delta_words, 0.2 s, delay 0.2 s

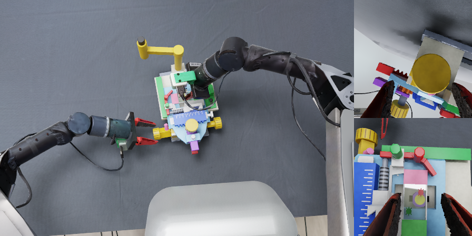R 27 887 326, -50 86 -10, -21 -1 98, 39. L -74 950 209, 89 46 -1, -17 35 92, 61. Camera 1035, 0 97 26, 100 0 0

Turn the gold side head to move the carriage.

R right 0 close 1 L right 4 down 9 tipaway 0 open 1
